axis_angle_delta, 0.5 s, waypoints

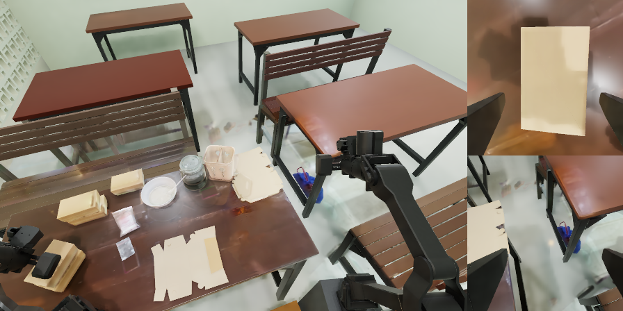R 354 -407 275, 76 -1 -65, -2 -100 -1, 86. L 149 539 149, 28 11 -95, -23 -96 -18, 85. Camera -111 -55 854, 67 -2 -75, -6 -100 -3

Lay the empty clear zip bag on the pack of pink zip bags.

right rotation: -0.64 -0.76 -0.08 0.1; gripper: 8.6
left position: 3.6 -3.2 -2.4; rotation: 0.10 0.16 -0.98 31.3; gripper: 8.6
